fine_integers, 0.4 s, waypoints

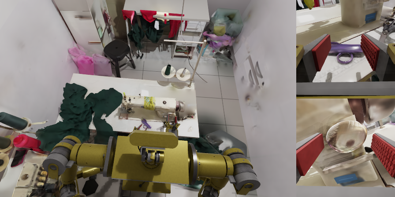R 370 -161 122, 100 0 -1, 0 -93 -36, 69. L 273 65 69, 79 -49 -36, -53 -85 0, 46. Camera -40 21 1326, 42 2 -91, 8 -100 1
37025,-16068,12184,-20225,3763,-20100,6920,27269,6541,6923,22694,-6463,15629,4624

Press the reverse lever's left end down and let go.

36354,-16057,12190,-20182,3716,-20071,7140,27259,6577,6833,22670,-6604,15577,4756
